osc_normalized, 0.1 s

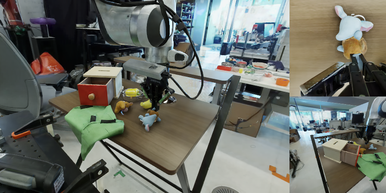R 650 -5 47, 1 0 -100, -10 100 0, 9. Camera 239 -348 323, 66 64 -40, 71 -71 3

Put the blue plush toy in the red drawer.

[0.009, 0.003, -0.006, 0.000, 0.000, 0.000, 1.00]
